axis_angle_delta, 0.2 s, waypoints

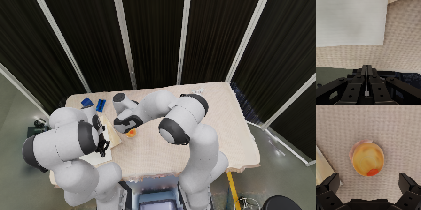R 395 127 113, 0 0 -100, 0 -100 0, 85. L 225 296 92, -55 -9 -83, 15 -99 1, 2. Camera -193 -41 1203, 56 -3 -83, -10 -99 -3

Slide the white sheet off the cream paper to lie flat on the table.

right position: 0.1 0.1 -0.3; rotation: -0.53 0.24 0.82 0.7
left position: -0.3 0.0 -1.1; rotation: 0.10 0.22 0.97 4.2; gripper: 0.1
